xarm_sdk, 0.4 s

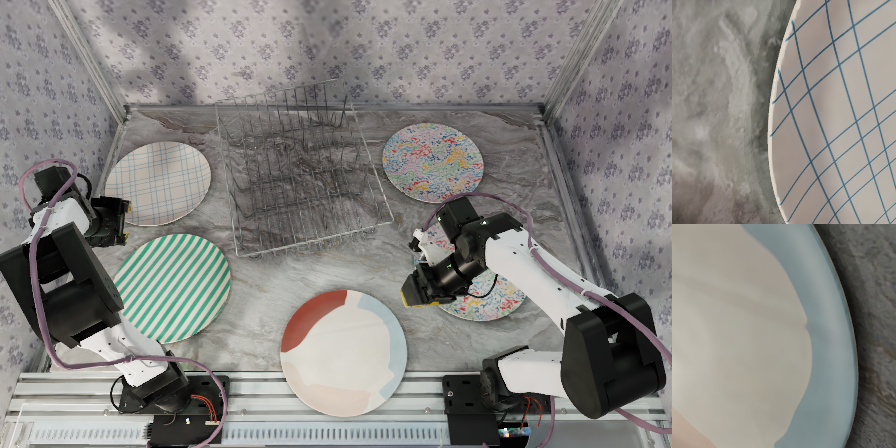R 153 -148 95, -16 54 -83, 23 -79 -56, 23. L 344 454 73, 51 -7 -86, 85 -11 51, 38. Camera -171 3 931, 51 0 -86, 0 -100 0
right.set_servo_cartesian([152.7, -147.6, 95.1, -145.8, 0.3, 16.3])
right.set_gripper_position(211)
left.set_servo_cartesian([344.1, 454.3, 72.8, 149.1, 0.3, 82.6])
left.set_gripper_position(345)

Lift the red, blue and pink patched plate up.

right.set_servo_cartesian([132.4, -157.3, 79.8, -139.8, 0.6, 17.1])
right.set_gripper_position(206)
left.set_gripper_position(334)
